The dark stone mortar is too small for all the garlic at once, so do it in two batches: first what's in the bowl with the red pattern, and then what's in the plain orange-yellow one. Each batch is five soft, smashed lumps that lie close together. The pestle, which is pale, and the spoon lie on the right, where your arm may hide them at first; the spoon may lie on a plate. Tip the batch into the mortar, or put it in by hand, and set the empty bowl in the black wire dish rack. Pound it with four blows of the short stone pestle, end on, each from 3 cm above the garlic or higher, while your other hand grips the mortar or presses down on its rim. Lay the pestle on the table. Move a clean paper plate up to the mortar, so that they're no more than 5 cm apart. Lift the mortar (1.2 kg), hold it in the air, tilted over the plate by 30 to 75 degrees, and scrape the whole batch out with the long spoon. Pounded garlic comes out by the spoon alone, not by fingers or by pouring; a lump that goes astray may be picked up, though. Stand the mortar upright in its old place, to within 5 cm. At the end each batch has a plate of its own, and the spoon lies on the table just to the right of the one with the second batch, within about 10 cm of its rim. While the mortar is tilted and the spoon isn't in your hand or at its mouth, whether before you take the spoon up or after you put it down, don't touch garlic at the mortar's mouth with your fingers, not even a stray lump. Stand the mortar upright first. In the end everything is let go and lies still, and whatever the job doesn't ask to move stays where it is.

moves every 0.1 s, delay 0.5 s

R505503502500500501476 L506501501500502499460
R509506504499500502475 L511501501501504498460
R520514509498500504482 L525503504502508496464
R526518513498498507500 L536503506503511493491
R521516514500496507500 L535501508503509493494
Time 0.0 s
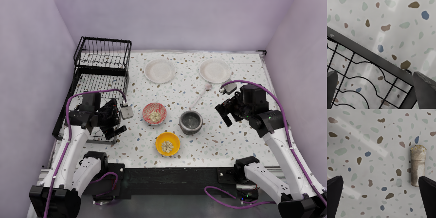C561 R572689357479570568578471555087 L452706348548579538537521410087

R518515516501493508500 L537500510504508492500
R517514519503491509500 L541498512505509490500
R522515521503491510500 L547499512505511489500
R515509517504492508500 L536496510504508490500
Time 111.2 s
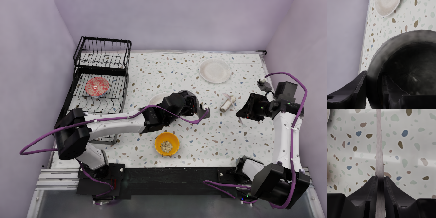C561 R583695355463574556590544502010 L529681369564533569518581444017

R541523515511501484491 L501529483494476506490
R534518513510501486491 L497528489496478506490
R536517514510501486491 L494531489497479506490
R537518516510500485491 L490534491497478507490
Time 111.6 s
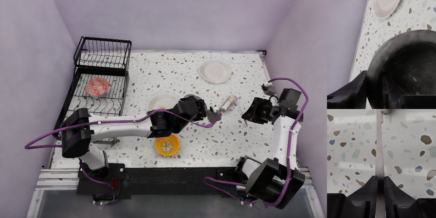C561 R592702356471573562594535502010 L535678361559534573527577442017

R543524515510502484491 L489537491498477509490
R534517513508501487491 L486534498500478510490
R533518514509500487491 L484540499500480510490
R534518516510500486491 L481544500501481510490
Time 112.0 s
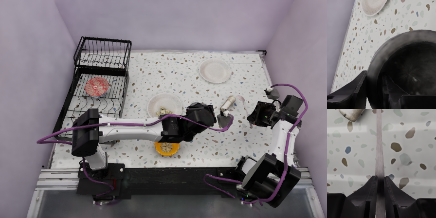C561 R602710358483570569597523500010 L542679352555539574533571438017

R531519513509500487491 L479542504502481510490
R526522511508500489491 L477550508503483510490
R523520513508499489491 L475556512503484510490
R519523512507499491491 L473561515503486509490
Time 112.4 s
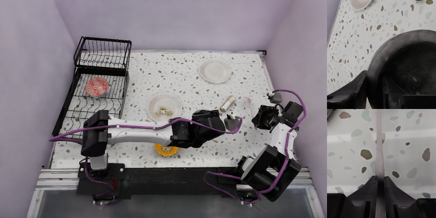C561 R610717359492569572599515498010 L545682347550544575539566436017

R514526510505499493491 L472570516502487509490
R511514509505499494491 L471566515502488511490
R510504508505499494491 L470566518499488510490
R507501505503499496491 L470563521496489508490
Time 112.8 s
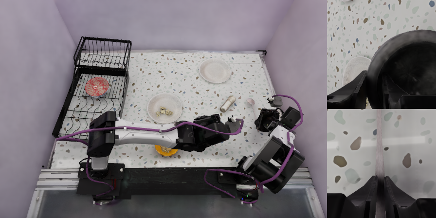C561 R616725360498566575600508496010 L546688345547548574542562433017

R506500504502499497491 L469560524491489504490
R505501503501499497491 L467559525487490503490
R504501502 L464555525483491501490
R503501501 L464549524480492499490
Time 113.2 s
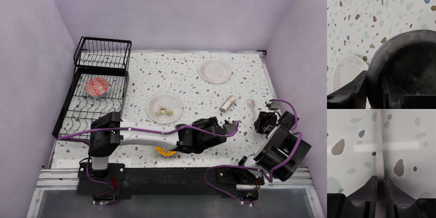C561 R619733362501563578600504496010 L546696345546549574544559433017

R502500501 L465543521477493496490
L467534517476494494490
L471532508481494497490
L474532503481495497490
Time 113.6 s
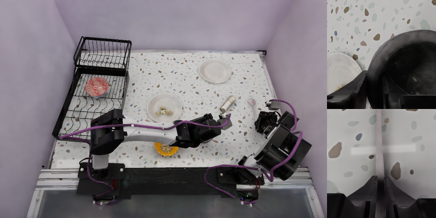C561 R619732363502562579600502496010 L543704351546555570548551428017

L477532498481496497490
L477532497479496496490
L478530495482495498490
L478529496484494498490
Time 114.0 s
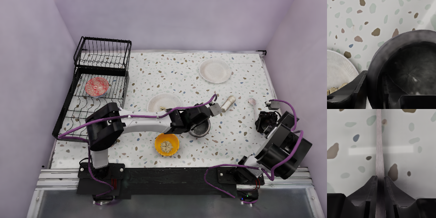C561 R620733363502561579600500497010 L538709360549563560553533422017

L479528495484495498490
L479529494482495498490
L480529495481495497490
L480528494481495497490
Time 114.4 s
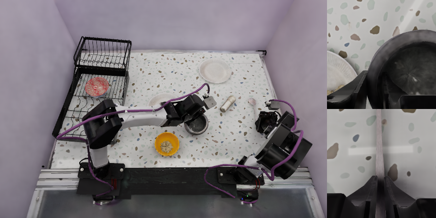C561 R620733363502561579600500497010 L536712364553568551554519418017

L482528490484495498490
L485527486486495500490
L487527483487496501490
L488526482487496500490
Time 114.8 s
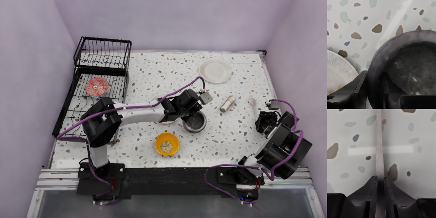C561 R620733363502561579600500497010 L535713366555569547554513417017

L488526482487496501490
L488525484489496501490
L489521488491496502490
L489519491493497503490
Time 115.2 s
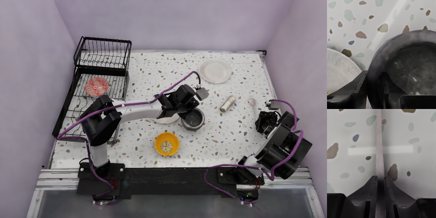C561 R620733363502561579600500497010 L533713369556570544556508417017

L490518493494498504490
L491517494496499505490
L492516494497500505490
L492515494497501506490
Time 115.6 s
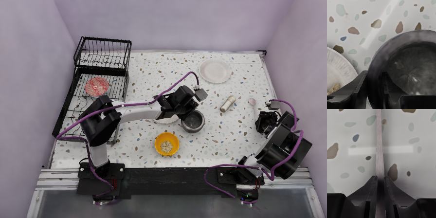C561 R620733363502561579600500497010 L533715366558570542557502418017

L492515495497501506490
R500500500500499500534 L493515495497501506524
R500500500500499500534 L493514495497501506524
R500500500500500501530 L493514495498501506522
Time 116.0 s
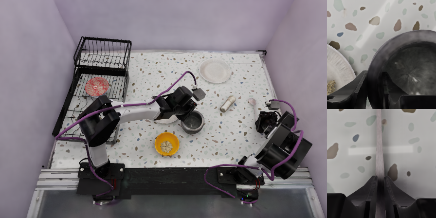C561 R620733363502561579600500497010 L532715366558570541559498420017

L489516496498500508500
L488516498499500508500
L487516499499499508500
L489515499499500507500
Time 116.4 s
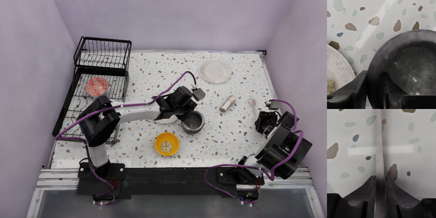C561 R620733363502561579600500497041 L533715365560569540559496419038

R500498500 L491510499499500506500
R500495500 L493504499500500505500
R500485500 L496491500500500504500
R500476501 L498478501
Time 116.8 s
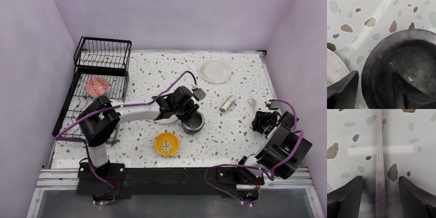C561 R620733363502561579600500497043 L533715365560570539559496419040

R500464502 L500462501
R501457503 L501451500
R499454501 L499445492505499498500
R497453498 L497445483506498497500
